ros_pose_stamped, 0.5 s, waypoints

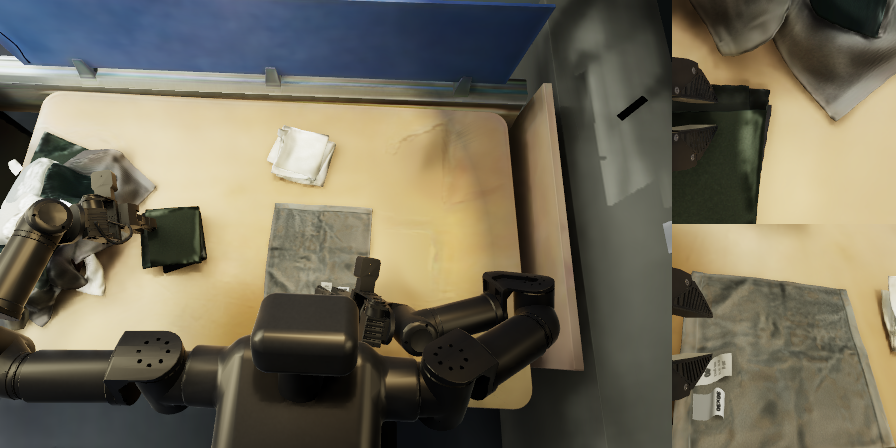R 199 -27 110, 33 43 -84, 1 -89 -45, 35. L 359 484 81, 13 3 -99, 23 -97 0, 21. Camera 50 -42 1193, 30 0 -96, 4 -100 1
right_pose: {position: {x: 0.1992, y: -0.0275, z: 0.1101}, orientation: {x: -0.958, y: 0.036, z: -0.164, w: 0.231}}
right_gripper: {position: 0.0345}
left_pose: {position: {x: 0.3587, y: 0.4837, z: 0.0807}, orientation: {x: -0.991, y: -0.113, z: -0.065, w: 0.006}}
left_gripper: {position: 0.0214}

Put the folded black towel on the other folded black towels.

right_pose: {position: {x: 0.1993, y: -0.0274, z: 0.1101}, orientation: {x: -0.958, y: 0.037, z: -0.165, w: 0.231}}
right_gripper: {position: 0.0349}
left_pose: {position: {x: 0.3594, y: 0.4887, z: 0.1183}, orientation: {x: -0.989, y: -0.113, z: -0.095, w: 0.010}}
left_gripper: {position: 0.0297}
